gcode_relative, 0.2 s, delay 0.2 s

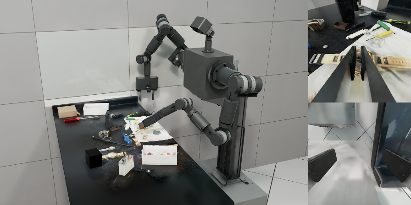R 251 -408 39, 3 0 -100, 100 2 3, 86. L 425 11 36, 53 -62 -57, -76 -65 0, 7. Camera 946 1680 811, -32 -88 -34, -94 34 0

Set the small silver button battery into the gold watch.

T2 G91 G1 X0.1 Y0.3 Z-1.1 A0.0 B0.0 C0.0 S5.4
